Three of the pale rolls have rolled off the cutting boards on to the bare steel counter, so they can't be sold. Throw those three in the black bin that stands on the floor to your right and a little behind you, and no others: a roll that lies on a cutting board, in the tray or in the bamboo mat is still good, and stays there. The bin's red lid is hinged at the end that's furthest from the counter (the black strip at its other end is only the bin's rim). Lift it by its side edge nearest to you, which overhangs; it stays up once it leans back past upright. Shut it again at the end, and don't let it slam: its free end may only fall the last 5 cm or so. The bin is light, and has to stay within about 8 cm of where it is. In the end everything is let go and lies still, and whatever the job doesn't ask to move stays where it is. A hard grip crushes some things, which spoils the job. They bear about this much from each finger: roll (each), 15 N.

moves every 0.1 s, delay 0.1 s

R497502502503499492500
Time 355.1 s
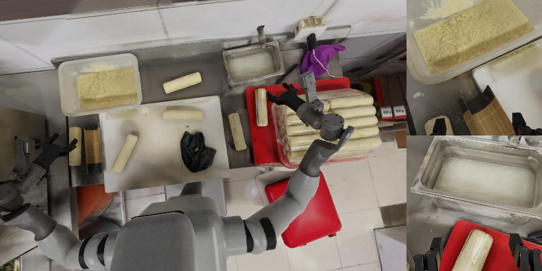C585 R578693319458560568587505549072e593694206 L368694269522560577596499473073e382694157

R494504504505498484500
R490506503506498481500
R490507503507499481500e504498486
R489508503508499482500e501501484
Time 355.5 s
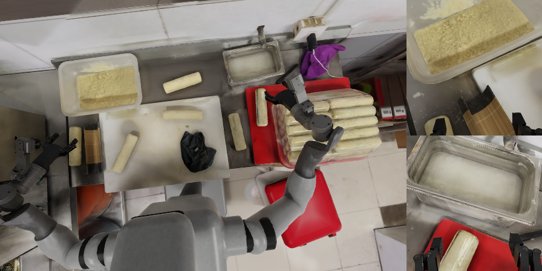C585 R576694321473561574585479548072e592695204 L368694269522560577596499473073e382694157

R489511502508499482500
R488511502510500483500
R487512502511501484500
R485513502511501485500
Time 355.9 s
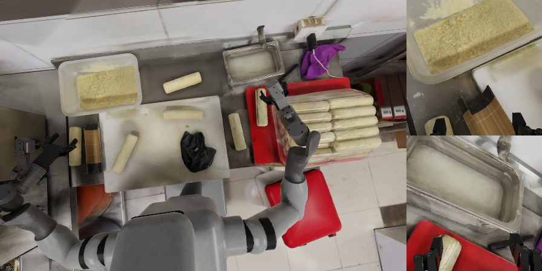C585 R573697323490554584577451541072e590698197 L368694269522560577596499473073e382694157

R484514501511501485500
R484514499513501486500
R483514498513502488500
R483514494514502489500
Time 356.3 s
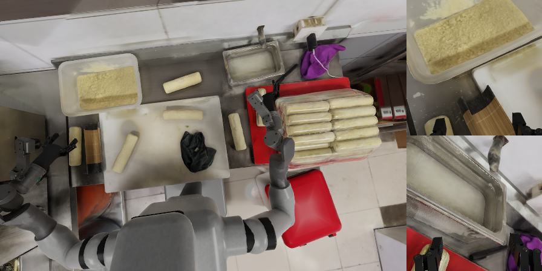C585 R569701324503537593565429526072e582703188 L368694269522560577596499473073e382694157

R482511492515502490500
R484511485515502492500
R485508481516502493500
R488508472516502495500
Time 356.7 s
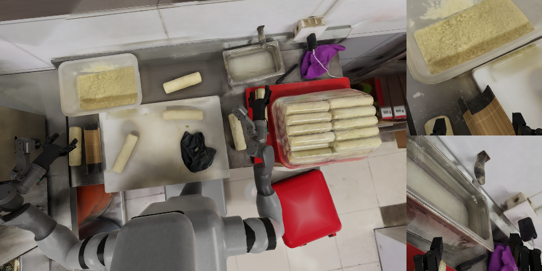C585 R563701319510510599554416503072e573705175 L368694269522560577596499473073e382694157

R489507466516502496500
R494508462513501498500
R497508462509500500500
R500506462508500500500
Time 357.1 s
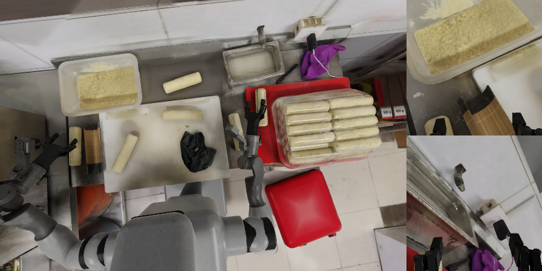C585 R560701305512488599552416484072e567702161 L368694269522560577596499473073e382694157

R500505462507500501500
R501506462505499502500
R501505462504499503500
R502505462503498503500
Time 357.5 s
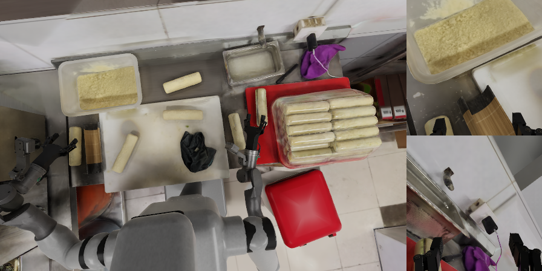C585 R561701290511479597554419476072e566694149 L368694269522560577596499473073e382694157

R502506462503498504500
R502506463502498504500
R503508463501498505500
R503508463501498505500
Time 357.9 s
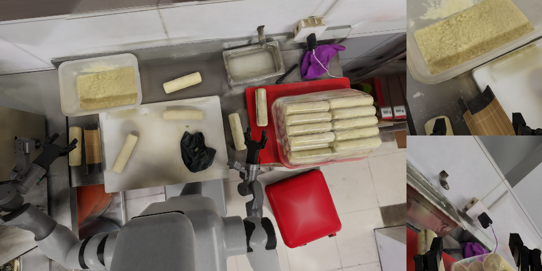C585 R561702275509474596560424474072e565684140 L368694269522560577596499473073e382694157

R503510463500498505500
R504511463499498506500
R505512463499499507500
R506512464499499507500
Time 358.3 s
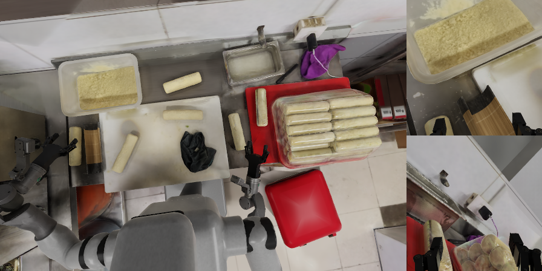C585 R563705261509473596567431475072e565674134 L368694269522560577596499473072e382694157

R506514465498500507500
R507516465497500507500
R507516465497500508500
R509518466497501508500
